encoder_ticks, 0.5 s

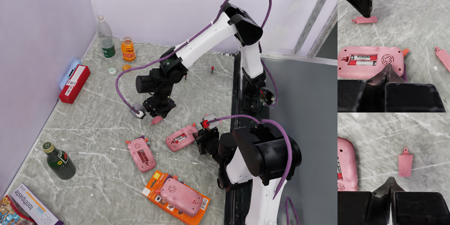R joints 31 115 82 -42 -7 -21, 337 -93 46, 16 24 -96, 80 -60 -2, 0. L joints -66 114 22 79 -19 -5, 207 -40 39, 67 -72 -21, -73 -68 2, 0. Camera 216 461 850, 10 -58 -81, -98 -19 1
2398,3352,2976,1569,1963,1805,0,1295,3349,2295,2946,1837,1988,0

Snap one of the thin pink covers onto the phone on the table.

2354,3343,2946,1638,1926,1734,0,1297,3341,2299,2919,1844,1988,0
